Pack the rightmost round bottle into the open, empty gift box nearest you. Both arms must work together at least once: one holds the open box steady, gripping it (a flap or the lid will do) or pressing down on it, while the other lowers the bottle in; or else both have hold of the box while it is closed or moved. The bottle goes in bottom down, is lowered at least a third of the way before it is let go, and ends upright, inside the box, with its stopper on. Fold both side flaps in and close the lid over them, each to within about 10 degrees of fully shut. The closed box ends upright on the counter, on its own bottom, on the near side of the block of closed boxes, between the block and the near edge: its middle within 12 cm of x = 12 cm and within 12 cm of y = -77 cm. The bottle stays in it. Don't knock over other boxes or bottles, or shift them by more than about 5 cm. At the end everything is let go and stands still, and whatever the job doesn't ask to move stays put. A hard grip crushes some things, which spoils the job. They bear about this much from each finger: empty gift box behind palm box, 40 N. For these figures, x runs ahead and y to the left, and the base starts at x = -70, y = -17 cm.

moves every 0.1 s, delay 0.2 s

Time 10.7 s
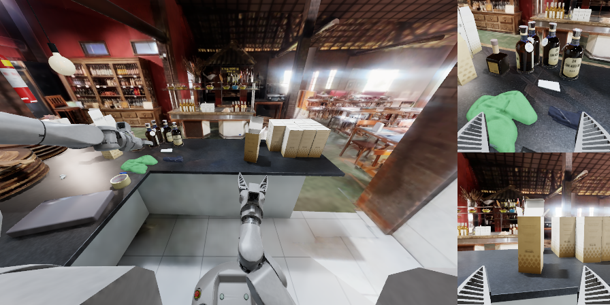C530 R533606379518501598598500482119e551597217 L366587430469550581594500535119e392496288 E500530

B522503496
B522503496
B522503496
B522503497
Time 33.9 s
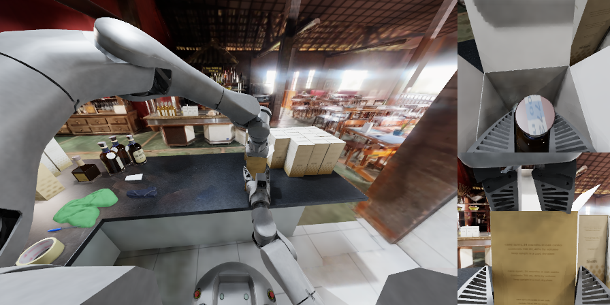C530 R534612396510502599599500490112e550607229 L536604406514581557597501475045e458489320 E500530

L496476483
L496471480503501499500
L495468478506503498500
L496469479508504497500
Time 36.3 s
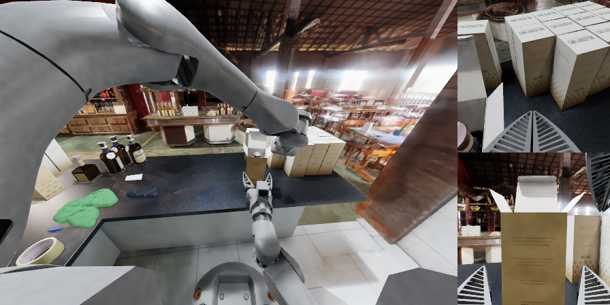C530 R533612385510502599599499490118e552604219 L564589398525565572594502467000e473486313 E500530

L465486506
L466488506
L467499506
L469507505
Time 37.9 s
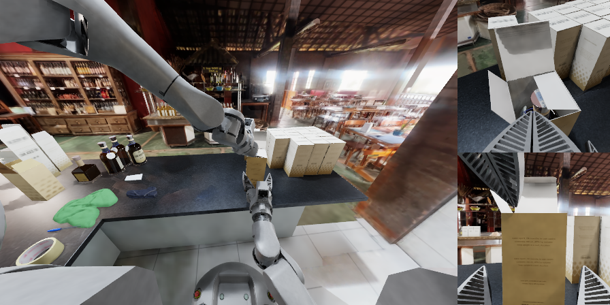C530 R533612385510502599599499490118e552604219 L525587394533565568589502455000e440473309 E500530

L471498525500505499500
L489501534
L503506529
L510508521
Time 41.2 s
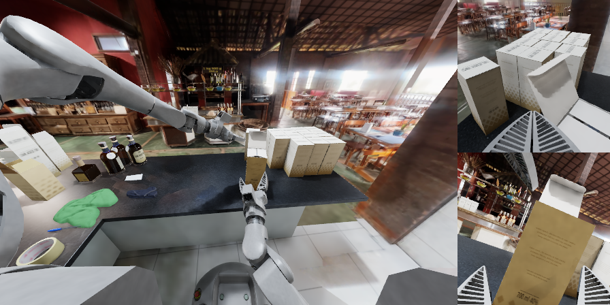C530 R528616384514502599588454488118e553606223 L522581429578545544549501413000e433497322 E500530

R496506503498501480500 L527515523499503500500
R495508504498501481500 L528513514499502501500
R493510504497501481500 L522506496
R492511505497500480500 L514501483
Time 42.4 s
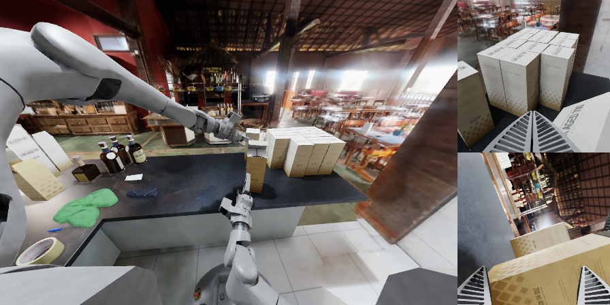C530 R517629386516501599525403497118e551609238 L534582418574551544551500414000e435491321 E500530

R495507506498501484500 L505510470496493507500
R497505505498501487500 L507511472496494507500
R500501504499501493500e489498499 L506512481497497505500
R503498504e488497493 L504512487498499503500
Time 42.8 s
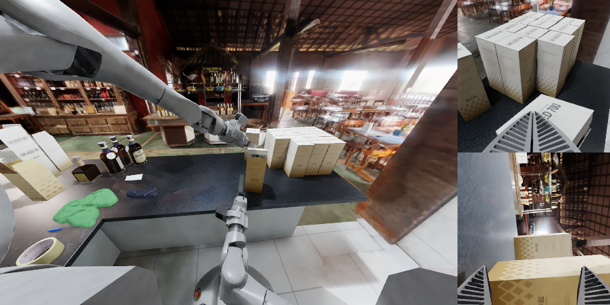C530 R514632387516500599505400500118e550609243 L535585407565559548559500419000e435482315 E500530

R500504499 L502512493
R500504499 L502511495
R503502501 L502507498
R503501501 L501504499
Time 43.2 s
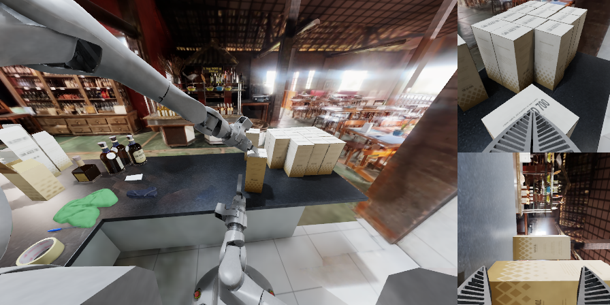C530 R513632387517500599501400500118e547609242 L537589403562562548561500421000e437480315 E500530

Re492498492 L499495498
Re491497491 L497486498
R497504498 L485475496
L475470494
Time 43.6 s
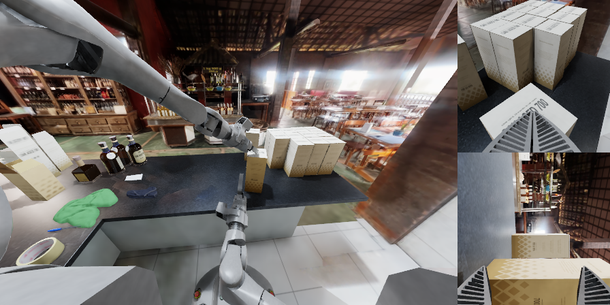C530 R514632388517500598500400500118e546608241 L536588403562562548561500421000e437480314 E500530

L463468492
L458466490
L462470492
Re493497493 L469473494e472492475
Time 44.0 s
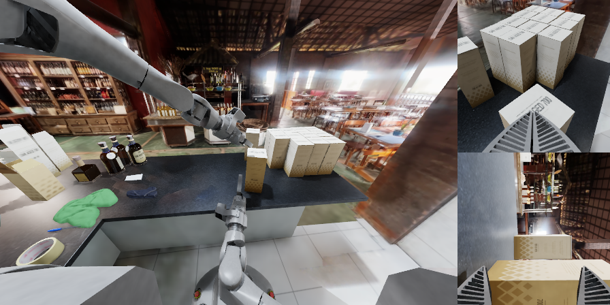C530 R514632388517500599501400500118e545608240 L525578400562563547561500421000e429473306 E500530

Re494498494 L484485496e483497486
R498502498 L494494498
hold
hold
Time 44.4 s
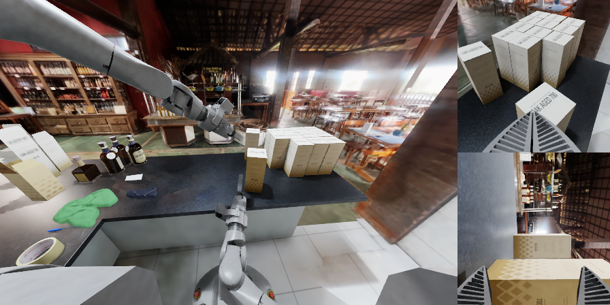C530 R514632388517500599501400500118e543608239 L516570398562562548561500421000e420470298 E500530

L500502499
L500502499
L500502499
hold
hold
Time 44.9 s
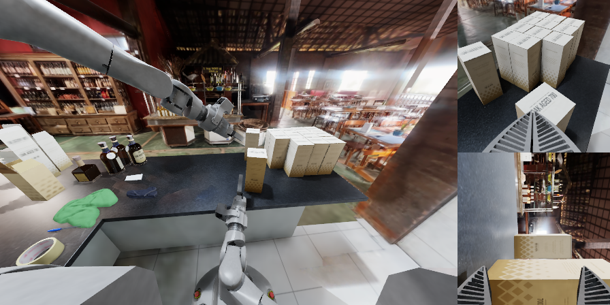C530 R514632388517500598501400500118e543608239 L516569398562562548561500421000e420470298 E500530

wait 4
R501500512 L500500500500500500524
R503500523 L500500500500500500524
R506499542500501499500 L500500500500500500540
R507498555 L500500500500500500527
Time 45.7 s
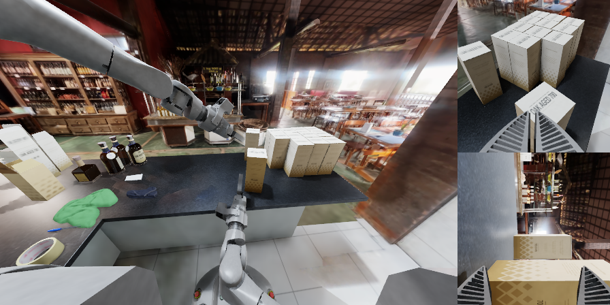C530 R515632392517500598500400500118e542607243 L516570398562562548561500421021e420470298 E500530

R508495559 L499500500500500500539
R507494555 L499499500500500500527
R508494539 L500499500501500500538
R509494524 L500499500501500500526
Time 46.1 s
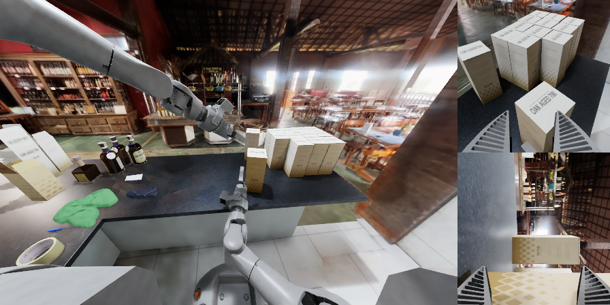C530 R518633409518501598499400501118e540607255 L515570398562562548561500421064e420470298 E500530

R512497510 L500498501500499500538
R515499503 L500497502500499500527
R521500499501499500500 L500498502501500500514
R527503497500498500500
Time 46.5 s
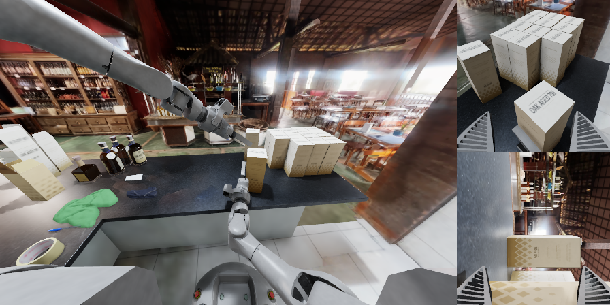C530 R522631418518500598499400500118e541606262 L516570397562562548561500421111e420470298 E500530

R538504496499498500500
R541504496499497500500
R547505495499497499500
R550506495499496499500
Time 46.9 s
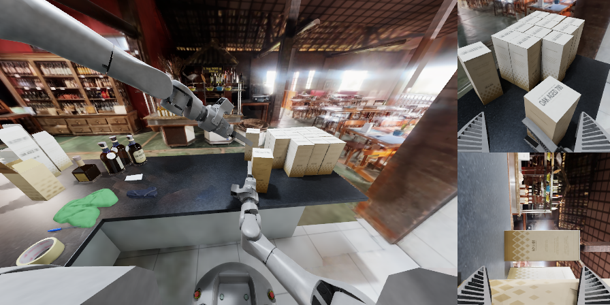C530 R534630417513499599500400499118e554609257 L515570398562562548561501421118e420470298 E500530

R552505495499496499500
R551504494499496499500
R549504494500496500500
R550504495500497500500
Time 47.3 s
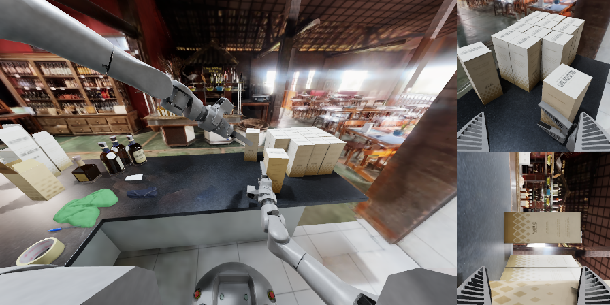C530 R550631416508499600500400499118e568610252 L516570398562562548561501421118e420470298 E500530

R549504495499497499500
R548503496499496499500
R549503496499496499500
R550504496499497499500
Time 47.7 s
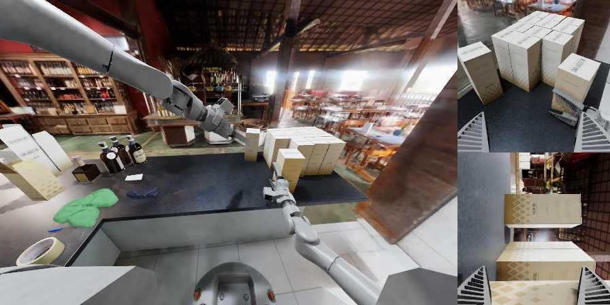C530 R569631415503499600500400499119e582607249 L516570398562562548561501421118e420470298 E500530

R551504497499498499500
R551504497500498500500
R500500500500500500500 B500500500
R500500500500500500500
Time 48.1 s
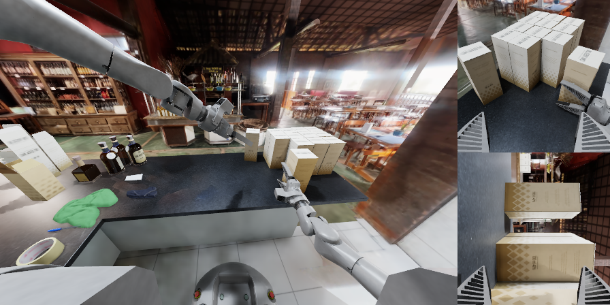C530 R581630414498499600500400499119e591604247 L515570398562562548561501421118e420470298 E500530

R493495501502498504500
R515496502
hold
hold
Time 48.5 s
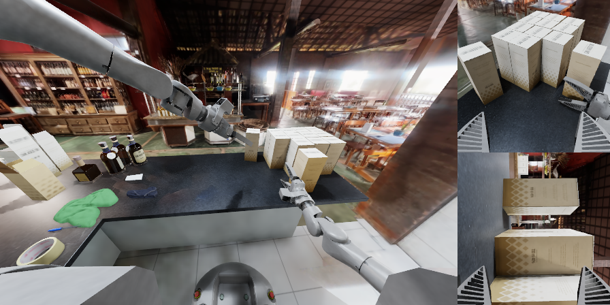C530 R584631414497498600501400498119e593603247 L515570398562562548561501421118e420470298 E500530

hold
R507500501
R513502501499500500500
R523503502
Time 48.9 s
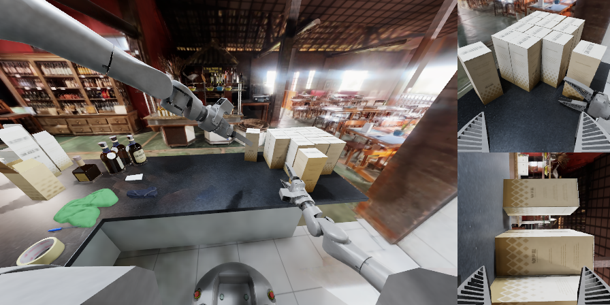C530 R585631413497498600501400498119e594603247 L515570398562562548561501421118e420470298 E500530

R529504502498500498500
R525503501
R519502501
R516502501
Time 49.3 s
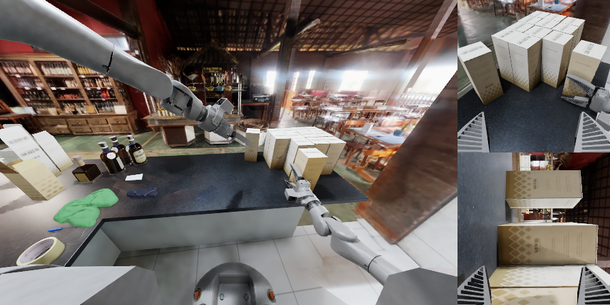C530 R594632414497500600500400500119e597601248 L515570398562562548561501421118e420470298 E500530

R518500501
R523499501
R524499501
R526499500
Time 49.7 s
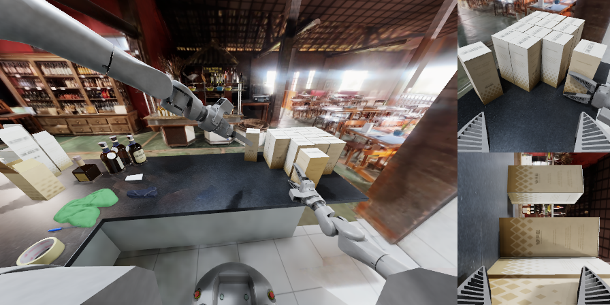C530 R599632414496500600500400500119e599600249 L515570398562562548561501421118e420470298 E500530

R527499500500500500500
R529499501
R530499501
R530498501
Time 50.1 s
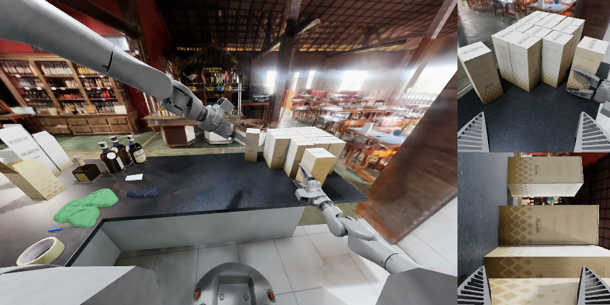C530 R607633413495500600500400500119e602598250 L515570398562562548561501421118e420470298 E500530

R529497501500500500500
R528497501
R528497501
R526497501
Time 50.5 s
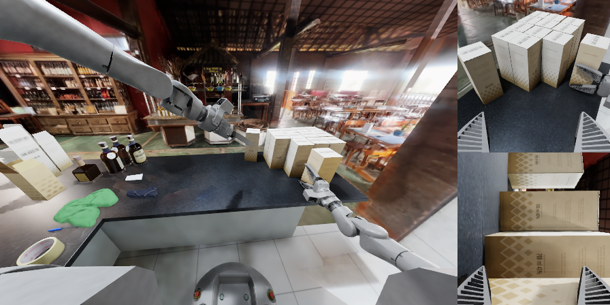C530 R617633413494501600500400501119e605596253 L515570398562562548561501421118e420470298 E500530

R525497501501500500500
R520497501
R513498500
R498497494
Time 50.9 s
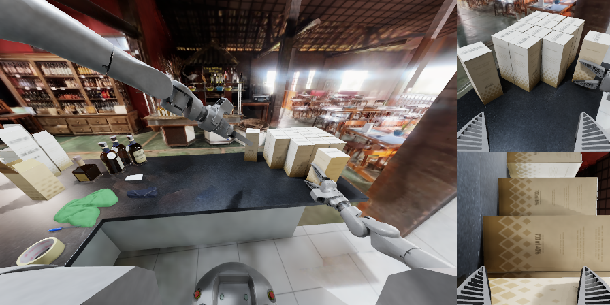C530 R625632413494500600500400500119e606594255 L515570398562562548561501421118e420470298 E500530

R488495489
R484486478
R484477471
R483471465
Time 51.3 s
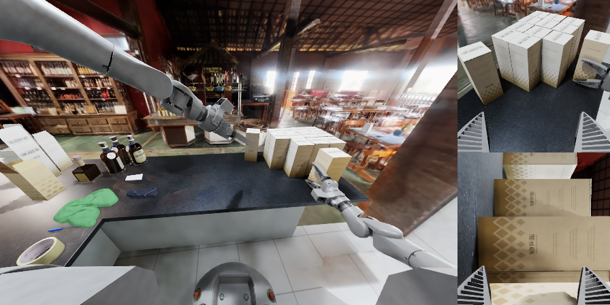C530 R622628411494499600501400499119e608593251 L515570398562562548561501421118e420470298 E500530

R483470462
R487478468
R489489475497500499500
R495498486
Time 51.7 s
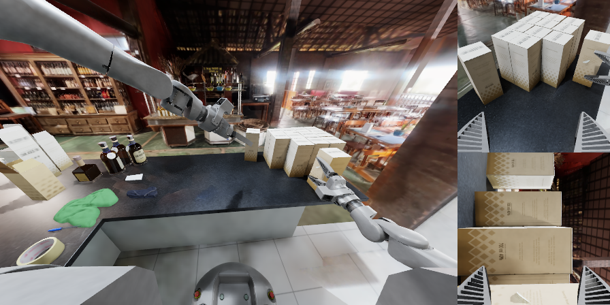C530 R616611398494498600500400498119e614585234 L515570398562562548561501421118e420470298 E500530

R499503493
R502503498
R502501500
R502501500
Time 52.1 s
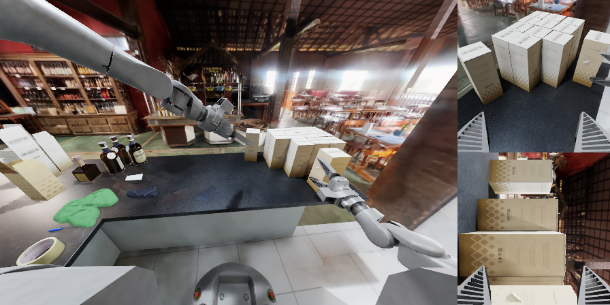C530 R614610395494500600500400500119e616582229 L515570398562562548561501421118e420470298 E500530

R502501500
hold
hold
hold
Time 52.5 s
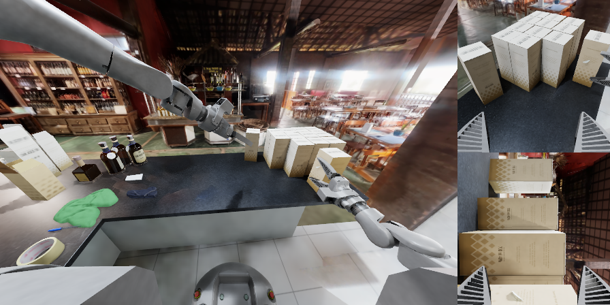C530 R614610395494500600500400500119e616582229 L515570398562562548561501421118e420470298 E500530

hold
hold
hold
hold
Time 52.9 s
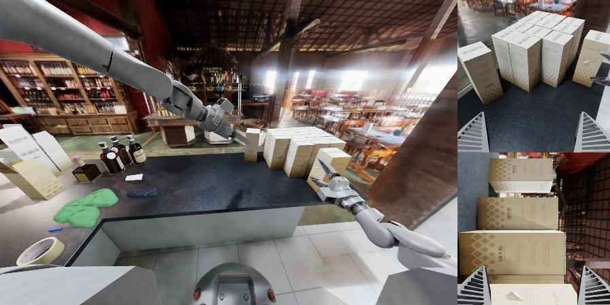C530 R615610395495500600500400500119e616582229 L515570398562562548561501421118e420470298 E500530

hold
hold
hold
hold
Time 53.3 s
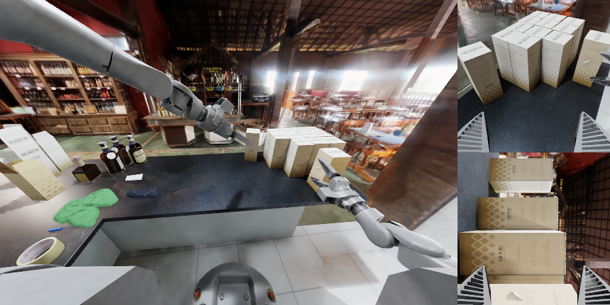C530 R615610395495500600500400500119e616582229 L515570398562562548561501421118e420470298 E500530

hold
hold
hold
hold
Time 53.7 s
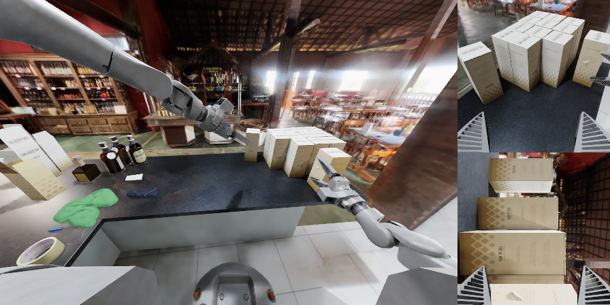C530 R615610395495500600500400500119e616582229 L515570398562562548561501421118e420470298 E500530

done
